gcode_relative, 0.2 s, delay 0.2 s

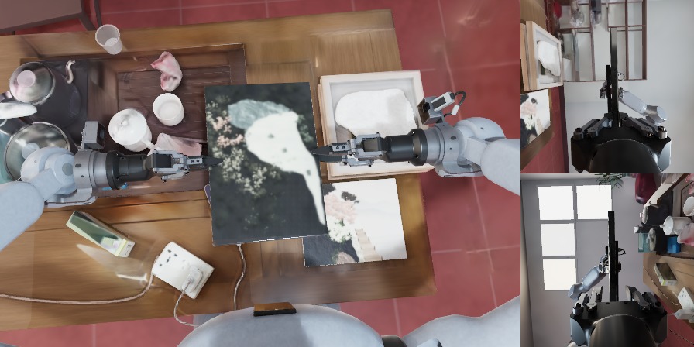R 366 -104 356, 1 100 0, 0 0 -100, 43. L 365 76 360, 0 -100 -1, 0 -1 100, 12. Camera 166 15 1139, 22 -2 -98, -8 -100 0

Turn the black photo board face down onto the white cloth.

T1 G91 G1 X0.0 Y4.2 Z0.0 A0.0 B0.0 C0.0 S43.5
T2 G91 G1 X0.0 Y0.0 Z0.0 A0.0 B0.0 C0.0 S0.0
